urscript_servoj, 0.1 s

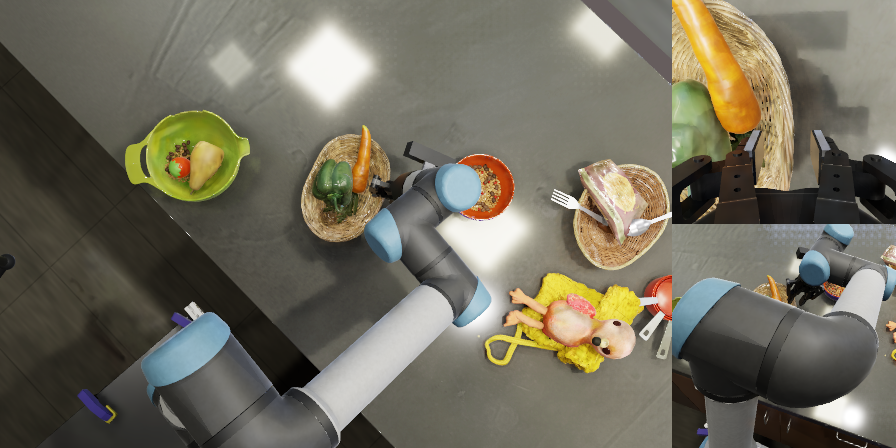R joints -187 -72 99 -107 -73 -34, 556 136 75, -14 31 -94, 40 -85 -34, 34. Camera 333 63 1367, 9 8 -99, 69 -72 0
servoj([-3.2698, -1.2480, 1.7307, -1.8618, -1.2769, -0.5924])
rq_move(154)

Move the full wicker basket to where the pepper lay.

servoj([-3.2608, -1.2391, 1.7528, -1.8958, -1.2754, -0.5831])
rq_move(169)
